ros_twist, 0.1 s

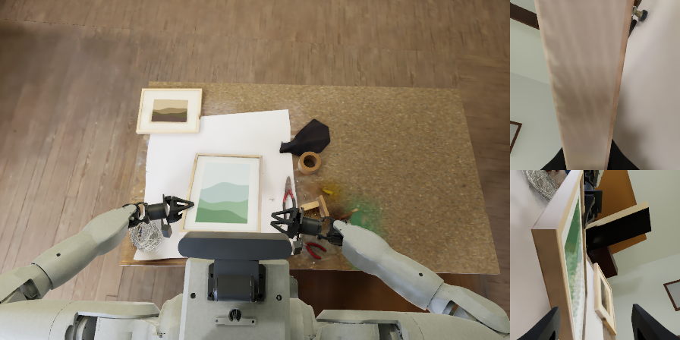R 321 -89 174, 17 98 -8, 39 1 92, 49. L 371 205 115, 22 -97 -10, -40 0 -92, 16. Camera 75 -28 1284, 35 1 -94, 4 -100 0

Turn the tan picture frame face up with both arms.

right_twist: {linear: {x: -0.023, y: -0.033, z: 0.086}, angular: {x: 0.01, y: 0.06, z: -0.02}}
right_gripper: {position: 0.051}
left_twist: {linear: {x: -0.039, y: -0.021, z: -0.043}, angular: {x: 0.07, y: -0.27, z: -0.07}}
left_gripper: {position: 0.000}
